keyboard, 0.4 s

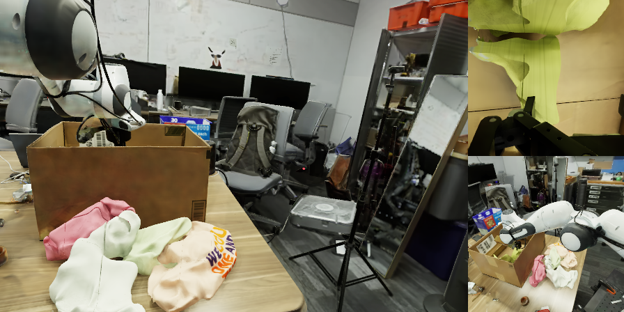R -353 326 853, -2 98 21, -35 -20 91, 84. Camera 465, 3 28 96, 100 -10 0

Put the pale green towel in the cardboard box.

> d7 r104 s16
